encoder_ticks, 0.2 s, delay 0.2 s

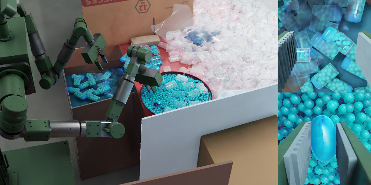R joints 162 -94 -127 -69 33 109 -4, 596 -60 84, 35 11 -93, 69 -70 18, 19. L joints -103 -112 115 -132 27 132 33, 416 266 18, 33 -6 -94, -61 -77 -16, 49. Camera 173 -1547 1461, 17 72 -67, 97 -24 0
3891,976,605,1262,2420,3286,1998,19,874,772,3358,549,2351,3544,2426,49

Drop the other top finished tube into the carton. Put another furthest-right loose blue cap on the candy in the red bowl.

3872,965,625,1265,2391,3289,1982,33,874,772,3358,549,2351,3544,2426,48
